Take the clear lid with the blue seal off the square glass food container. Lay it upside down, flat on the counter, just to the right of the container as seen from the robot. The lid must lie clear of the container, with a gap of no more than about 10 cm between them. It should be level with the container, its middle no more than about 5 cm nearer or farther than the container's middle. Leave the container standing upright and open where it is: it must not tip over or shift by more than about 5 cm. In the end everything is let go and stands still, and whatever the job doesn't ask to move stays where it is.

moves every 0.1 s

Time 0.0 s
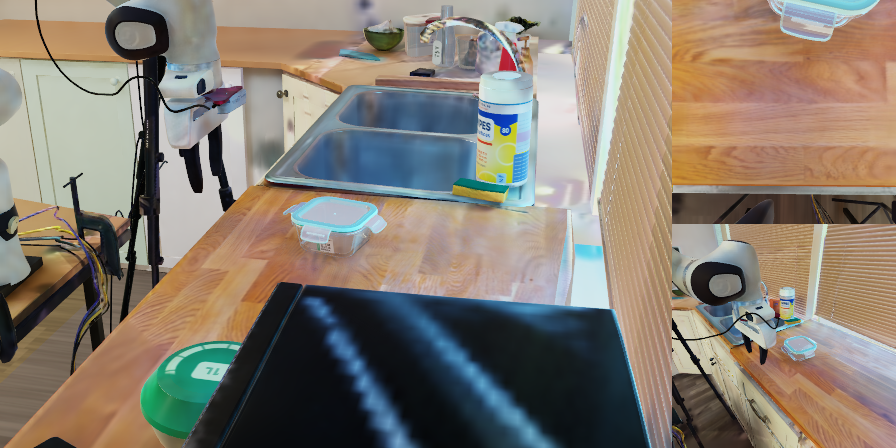C523 R443622586502600500477501403080e335508604

R510494500498493503500
R521488500496486507500
R532484500495480510500
R541482500494477512500
R546484499494475513500
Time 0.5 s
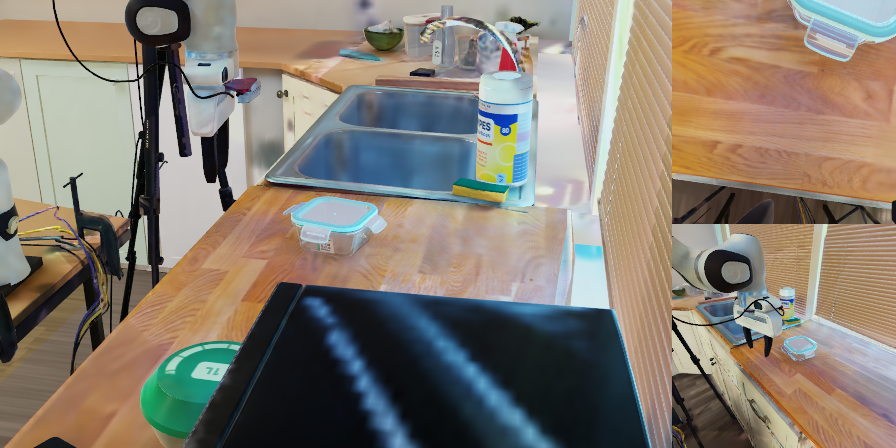C523 R448617587495600496494495400080e341509603

R548487498493475514500
R549489498493475514500
R549490498493475514500
R549490498493475514500
R549490498493475514500
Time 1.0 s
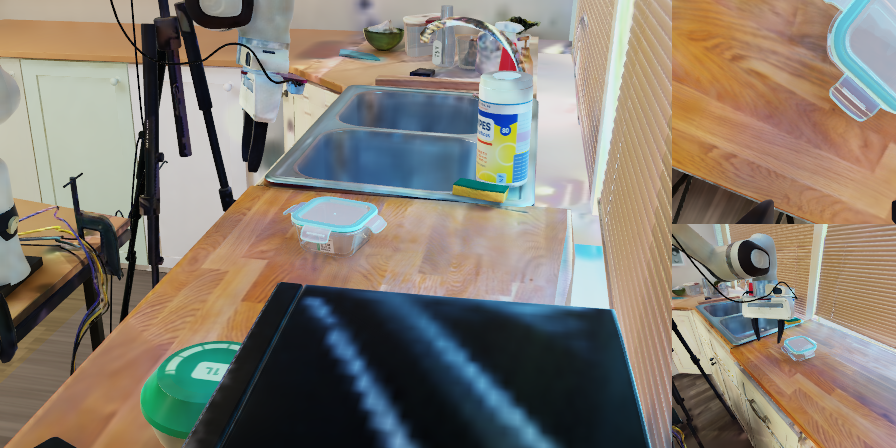C523 R463614587482597484525489404080e360512600

R549490498493475513500
R549491498493475513500
R549492498493475513500
R549492498493476513500
R549493498493476513500
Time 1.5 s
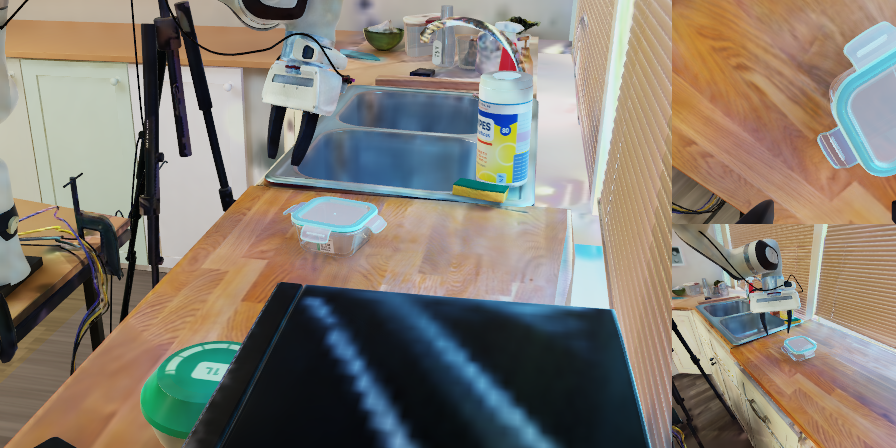C523 R478612586475592470555488417080e378520600

R550494498494476513500
R550495498494476513500
R550496498493476513500
R538496498495483510500
R535497499495484509500
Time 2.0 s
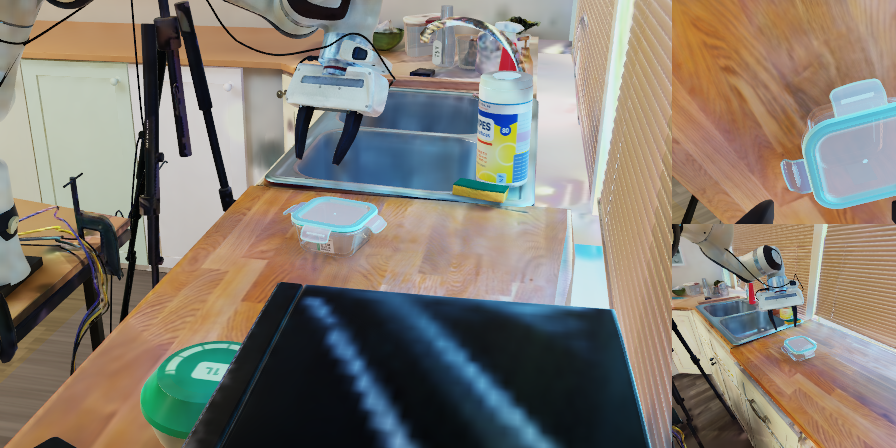C523 R492612586472586456577492436080e393532602

R532496498496485508500
R531495498496485508500
R524494499497489506500
R521495499497491505500
R519496498497492504500
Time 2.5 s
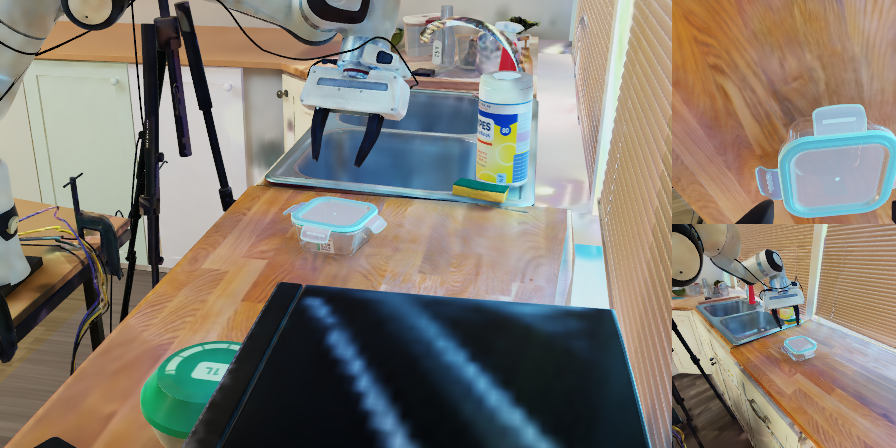C523 R500613586473582450585497448080e400540604

R517495497496492504500
R516495497496492504500
R515495498497492504500
R515495498497492504500
R515495497497493504500
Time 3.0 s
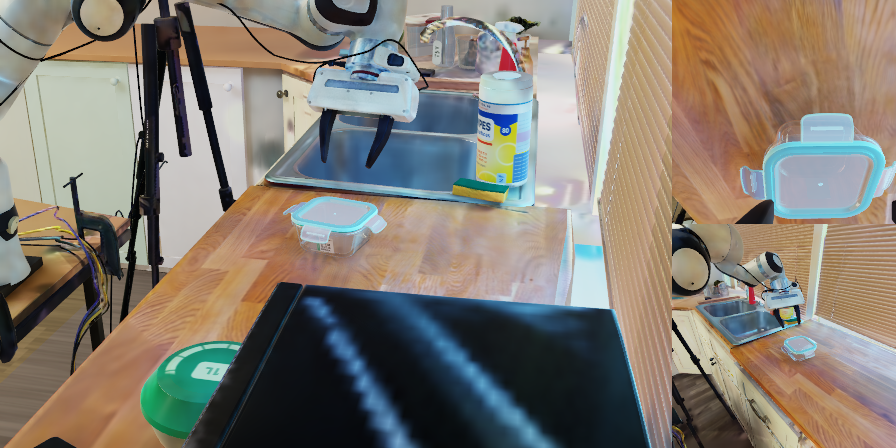C523 R504613586474580446590499455080e404544606

R512495497497494503500
R510495497497496503500
R507494497497497502500
R505493497498498501500
R504492497
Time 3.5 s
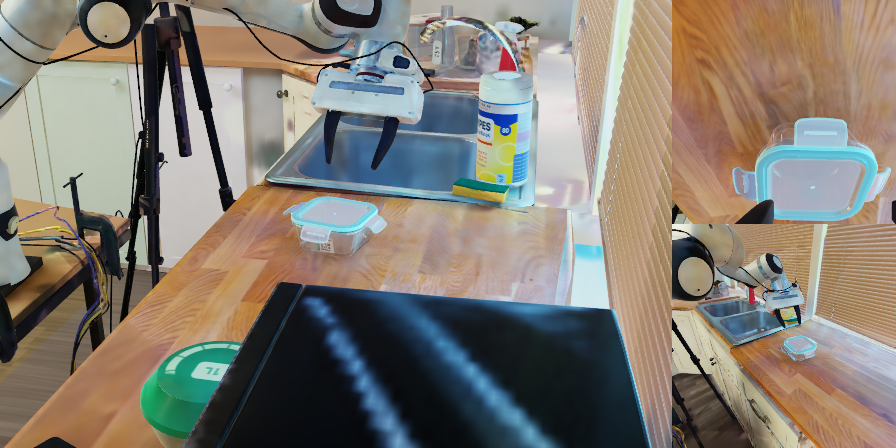C523 R506614586475580445591500458080e405547606

R504492496
R503493497
R502496498
hold
hold
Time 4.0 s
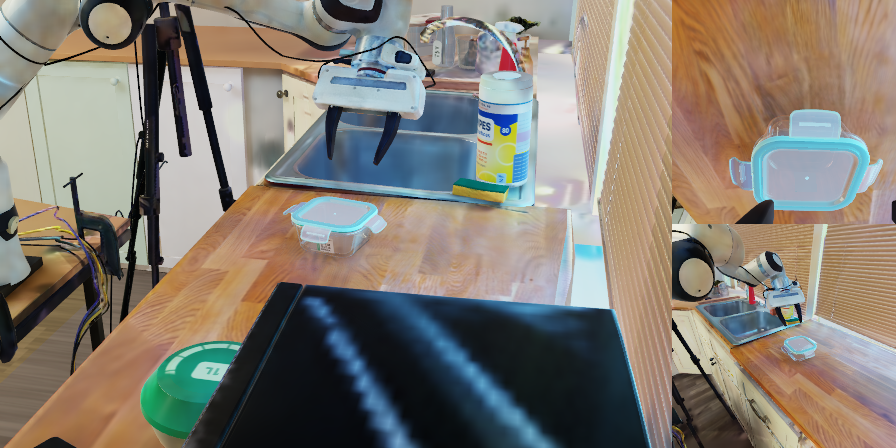C523 R507612585475579444591500459080e406548607

hold
hold
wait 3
R500514505500501500500
R501528509
R501536512500502500500
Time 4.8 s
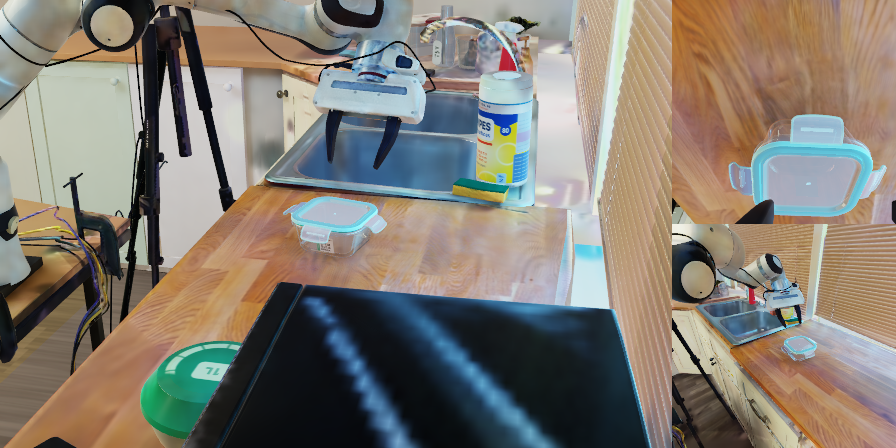C523 R507615586474578443592501460080e407549607

R501542511
R502540508500504498500
R501535505500504498500
R501528503500504498500
R501522503500503497500
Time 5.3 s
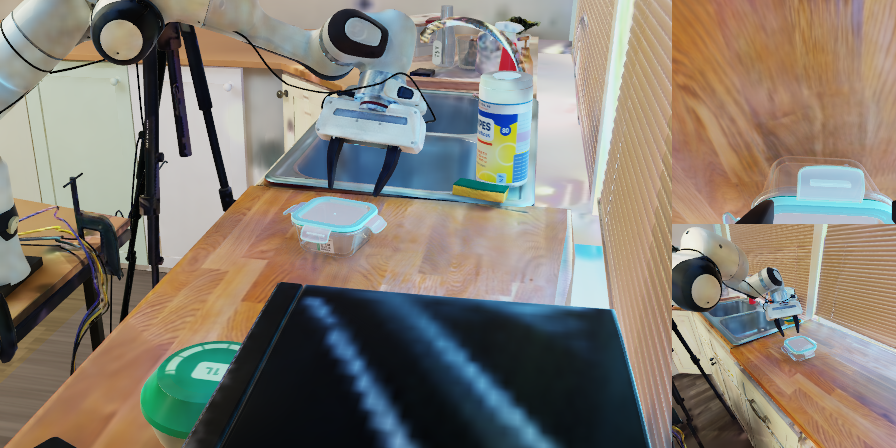C523 R507628588472577443591503458080e409554608

R501515503500503497500
R501513503501503497500
R500512502501502497500
R500512502501502497500
R499514501501502497500
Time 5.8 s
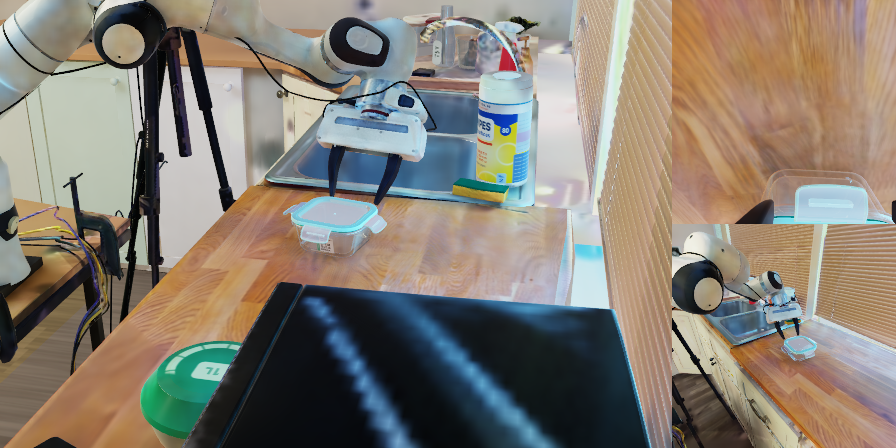C523 R507631588472577443591502458080e410556608

R498515501501503497500
R497515501501503497500
R497512501501503497500
R497509501501502498500
R497506502501502498500
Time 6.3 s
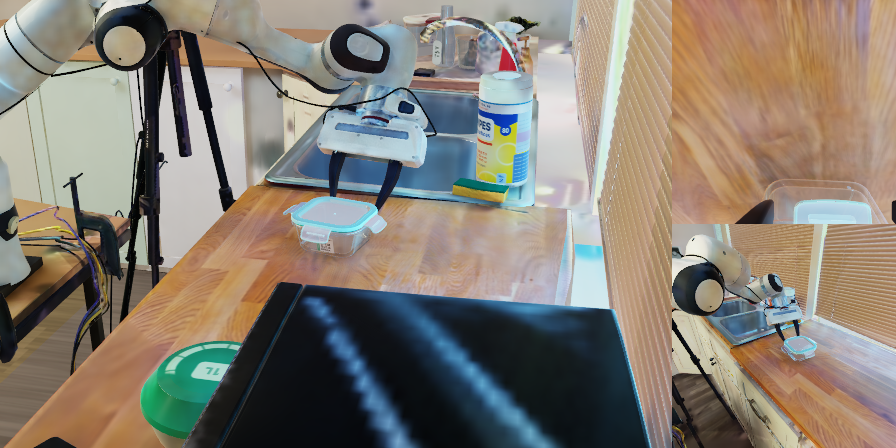C523 R508634588472577443591502458080e410557608

R497505502501502498500
R497505502501502497500
R497505502501502498500
R496504501501502498500
R495502500
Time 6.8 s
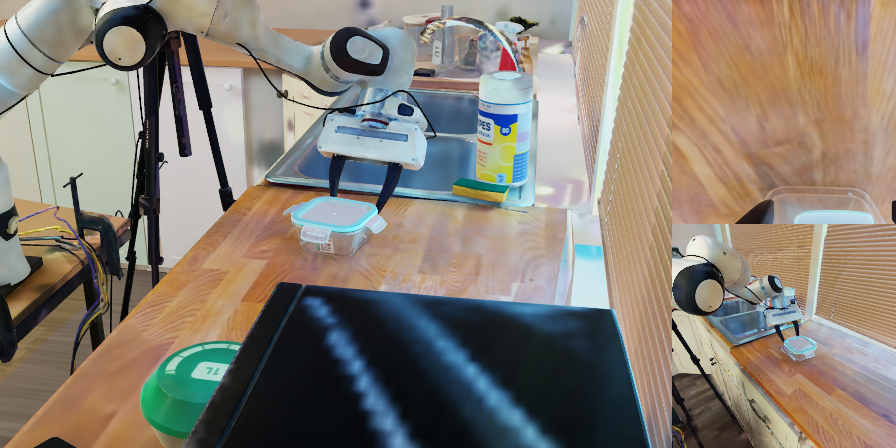C523 R508635588473578443590501457080e410556608

R496499500
R496497500
R497496501
R498497503
R498499503
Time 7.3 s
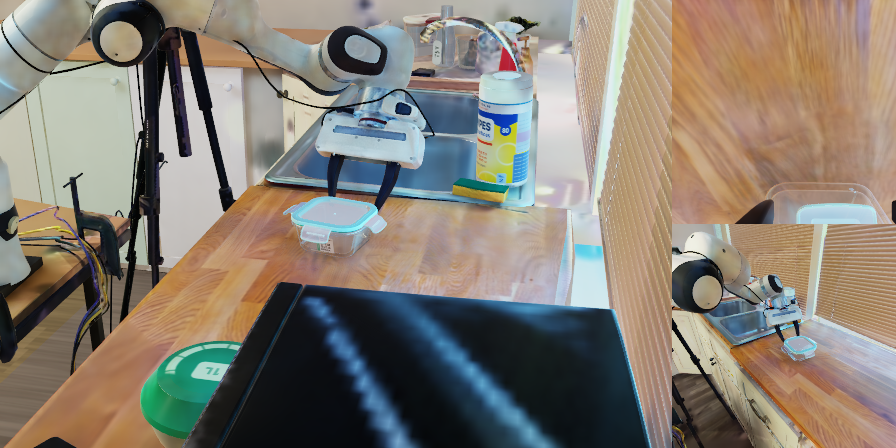C523 R507635587473578443590500457080e410555607

R499501503
R500503502
R501503502
R501502501
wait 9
R501501500500500500494
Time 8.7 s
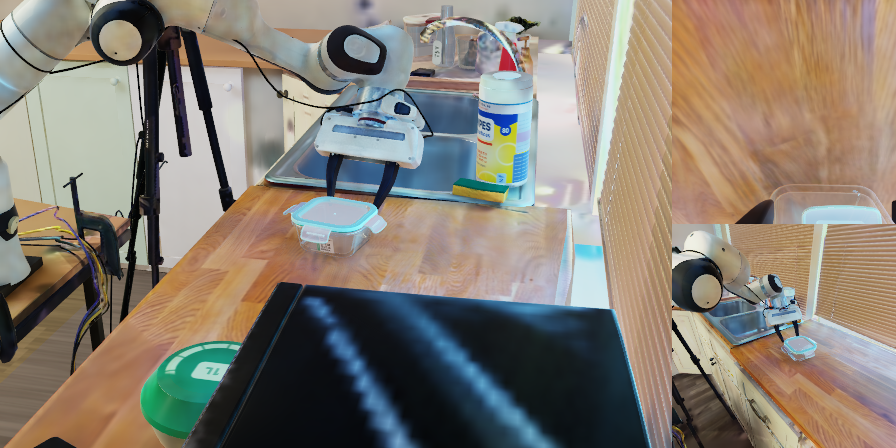C523 R506635588473578444590500456079e409554607

R501501500500500500494
R501501500500500500488
R501501500500500500488
R502500500500500500488
R502500500500500500488
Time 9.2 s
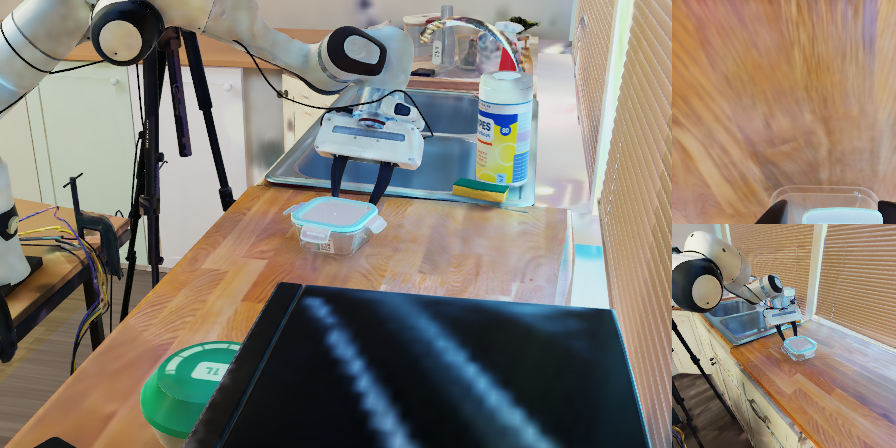C523 R506635588473578444590501456058e409554607

R502499500500500500488
R501499500500500500488
R501499500500500500488
R500500500500500500488
R500500500500500500494
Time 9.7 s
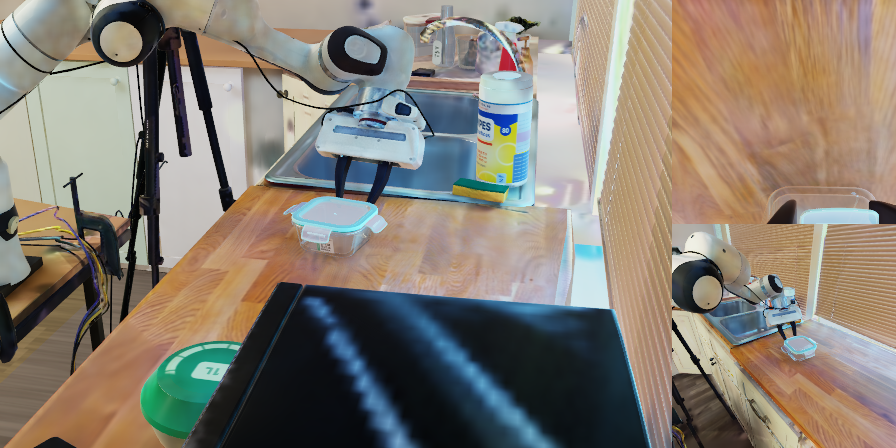C523 R507635588473579444590500456049e410555607

R499500500500500500494
R500490500502500499494
R500481500505500498504
R498464498512500494500
R495449494518500492500
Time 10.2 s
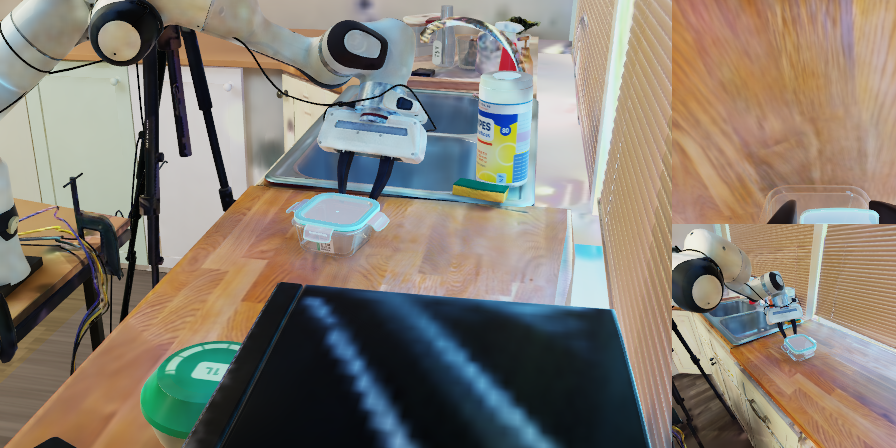C523 R509632589475583450589500455049e408552605

R489436485522499490500
R480429476523497490500
R471430468523497489500
R464436463522497490500
R458444458522497490500
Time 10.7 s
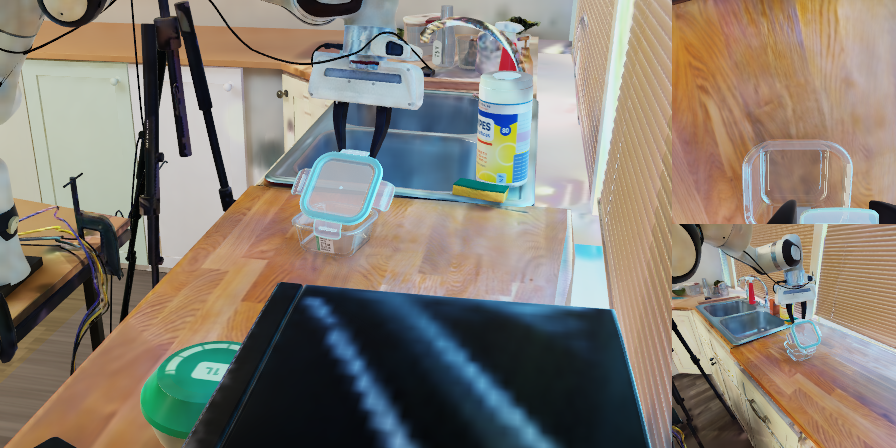C523 R508607579489597479589500454049e395535593

R456451454521497490500
R460462455520501489500
R465470458519504489500
R473482460518507489500
R480491460517508490500
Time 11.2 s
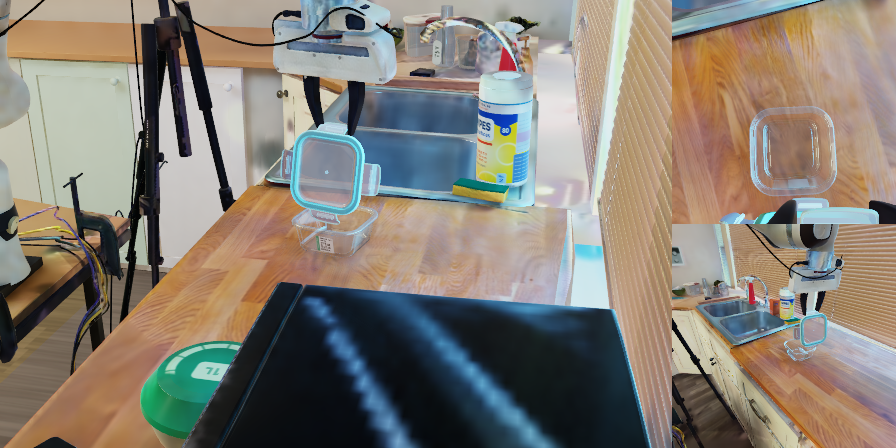C523 R499592561504600507586500449049e380523585

R485498472512506493500
R492506471512506492500
R497511470513507490500
R498511477510505492500
R500517475509505492500
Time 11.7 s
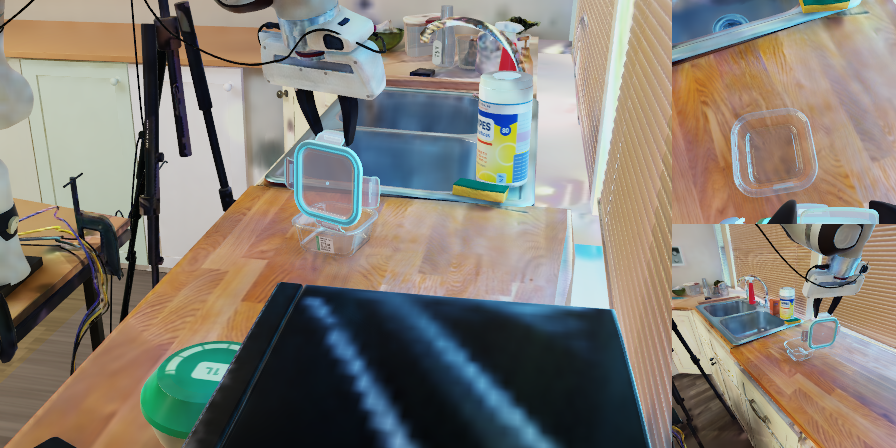C523 R499592550517596523580500440049e377523580

R504520479509505492500
R506522482509505492500
R503519486507504494500
R502518490506503495500
R502515494505503495500
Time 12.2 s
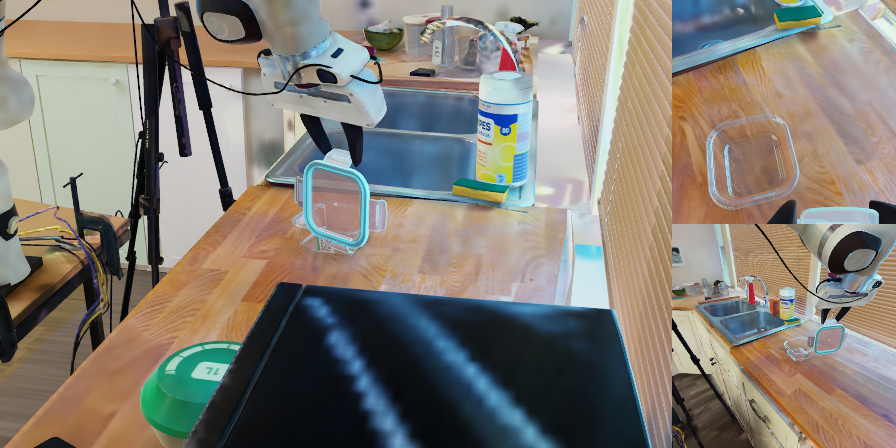C523 R503598544527591532576501435049e378525575

R502514496504502495500
R500513497503502495500
R499513497503501496500
R498513497503501496500
R499513497503501496500
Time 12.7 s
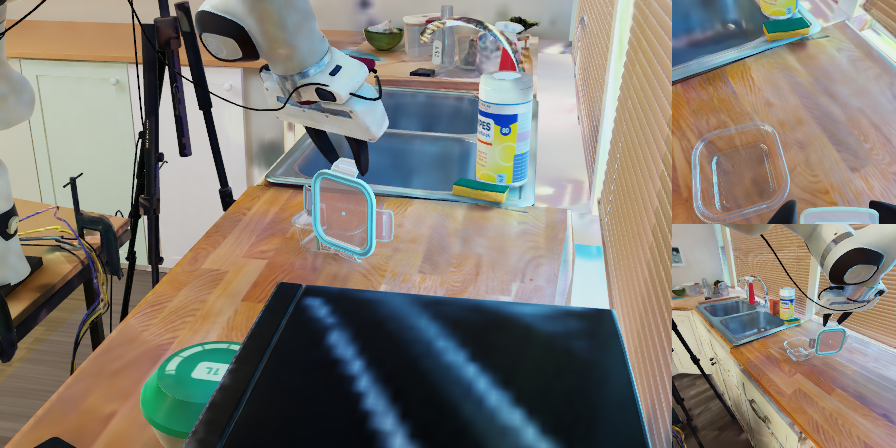C523 R505601543532587536574501432049e378526574

R499513497503502496500
R497510499502501497500
R496508500
R495505501
R494504501
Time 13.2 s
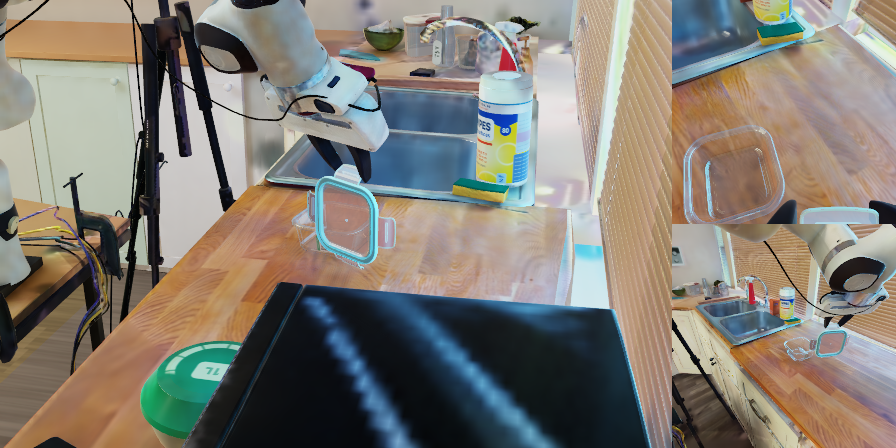C523 R506603542535586538572501431049e379527573

R494504501
R494504501
R494504501
R494502501
R495499501
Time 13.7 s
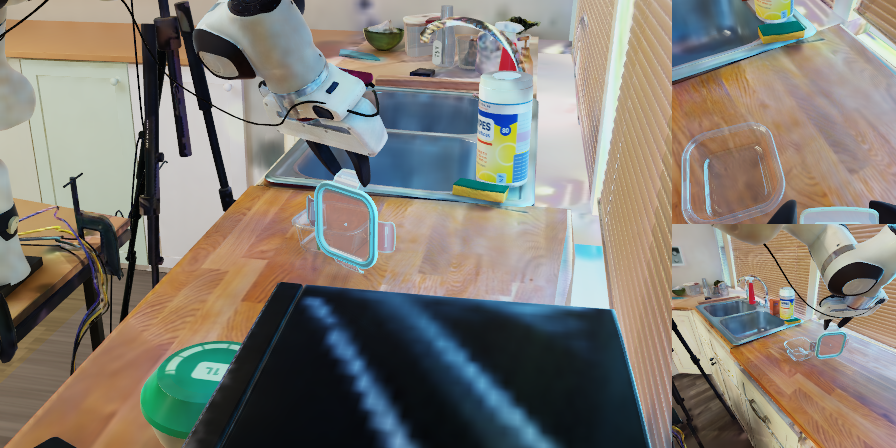C523 R506605542536585538573500431049e378527573

R495497502
R496496502
R497496501
R498498500
hold
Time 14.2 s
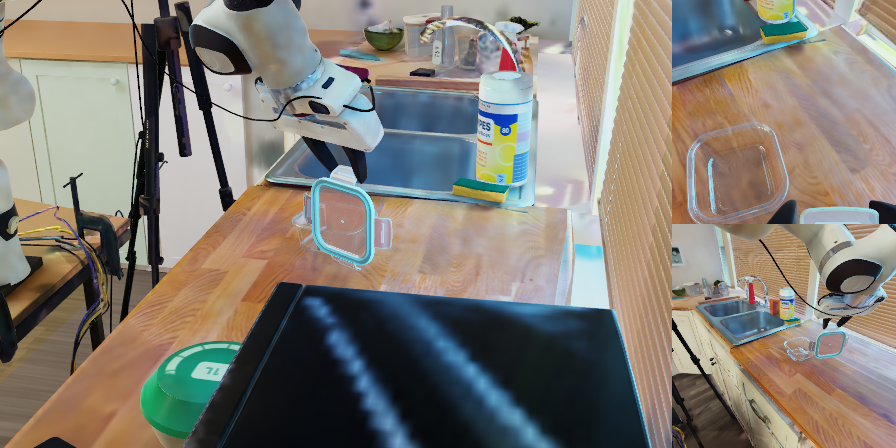C523 R505604542536586537573500431049e377526573

hold
R501502499
R502501500
R502501500
R502501500
R502501500
R502501500
R502501500
R493505490
R485510480
R475514470
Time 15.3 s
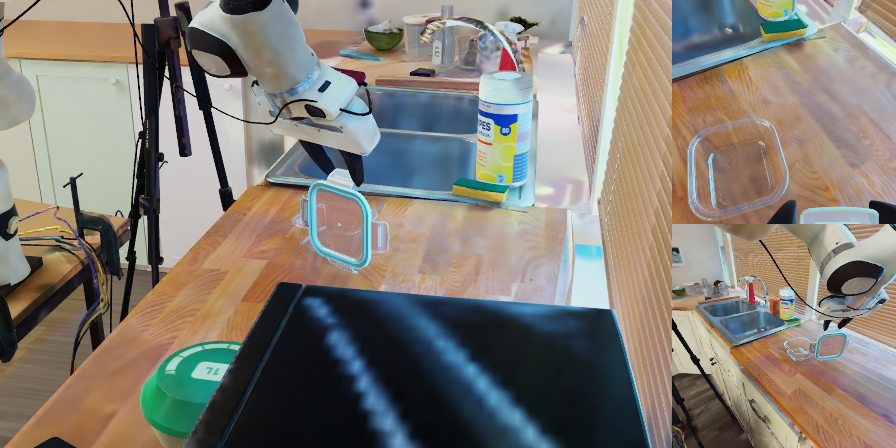C523 R503605540536586537573500431049e377526573

R469516464
R467515465
R466514467
R465513469
R464513471
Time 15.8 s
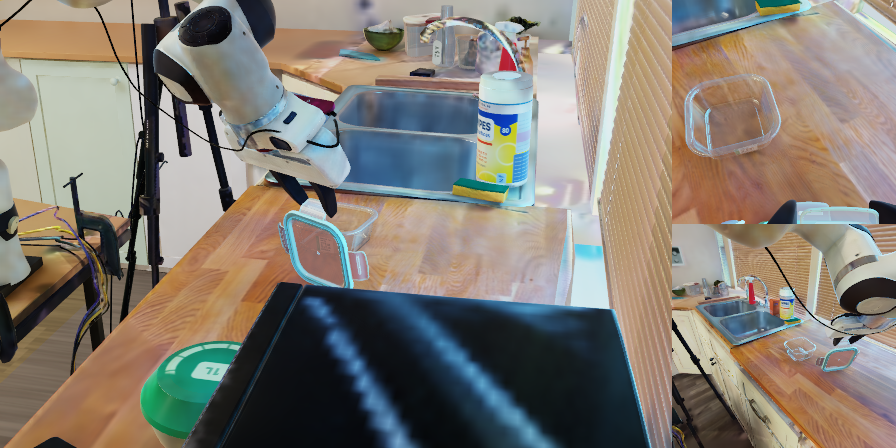C523 R492612526537585537572499431049e374526569

R464517473501499500500
R465520474503499499500
R471519481503499499500
R478527487506499497500
R485534492508499494500
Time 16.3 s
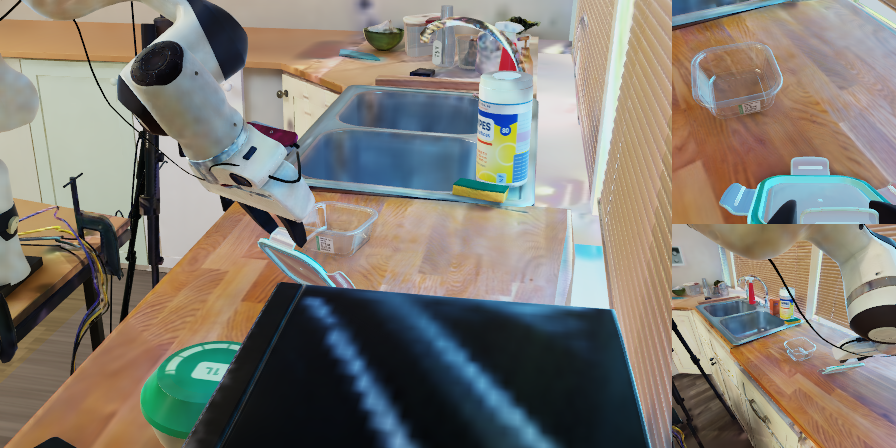C523 R482619517540583539572499430049e371526566

R491529496507499495500
R494534496507500495500
R498534497507500494500
R501530498507500494500
R501530499506500494500
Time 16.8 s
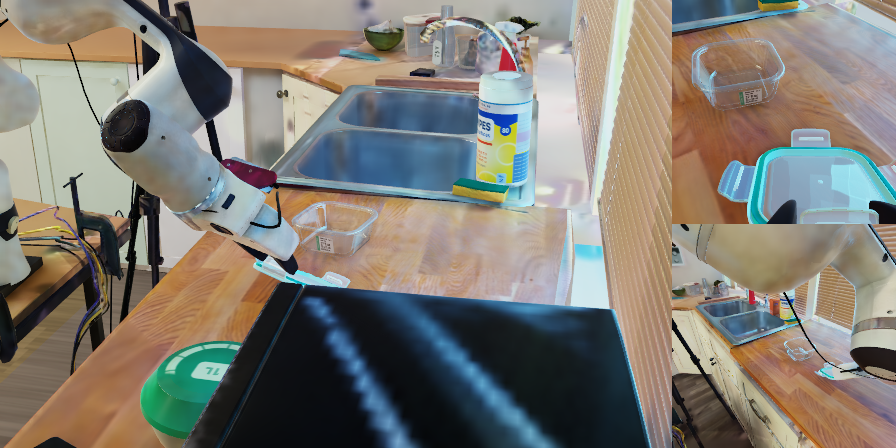C523 R479629515547575546571499429049e371529561

R501530500506499495500
R501530502505499496500
R501528503504499497500
R502525503504498498500
R502520503503498499500
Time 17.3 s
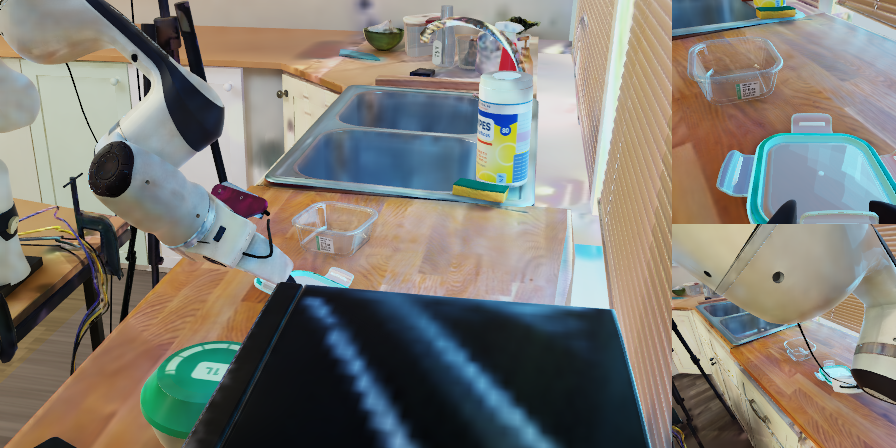C523 R479635514551570550570499429049e371533557

R503518503
R503517503502498499500
R503518502502499498500
R503518501502499498500
R503516501
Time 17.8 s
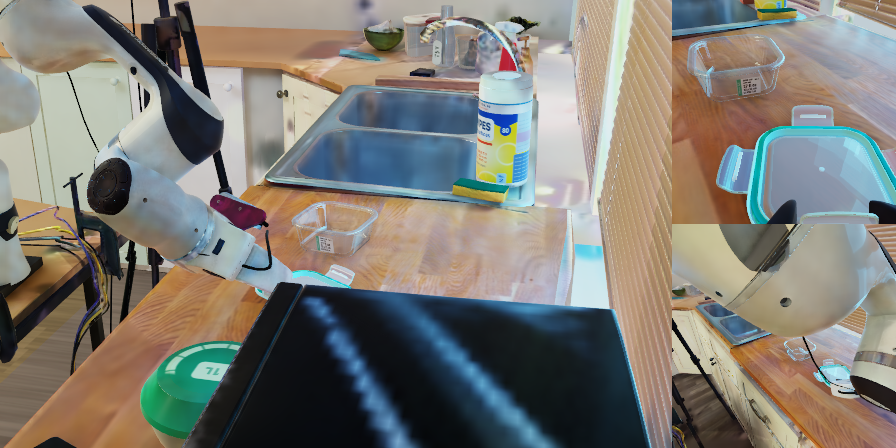C523 R479638515552568551570499429049e372534555

R502513500
R503511501
R503509501
R503509501
R503508500
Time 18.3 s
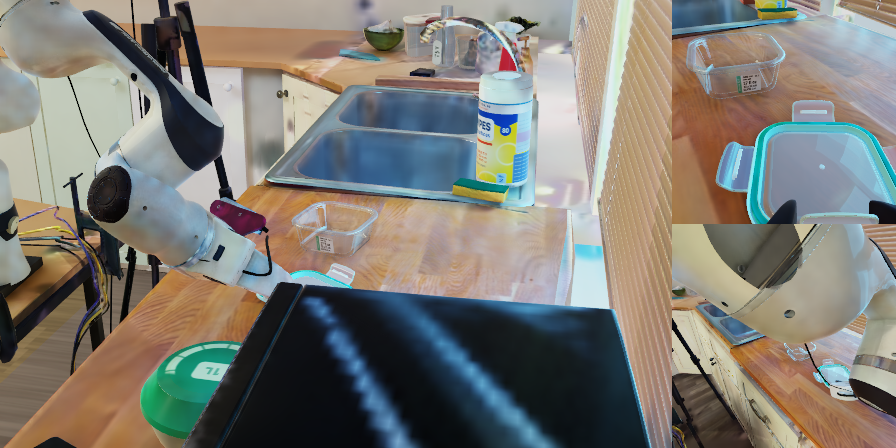C523 R479640515553567552571499429049e372535554

R502506499
R501504498
R501502498
R500500498
hold
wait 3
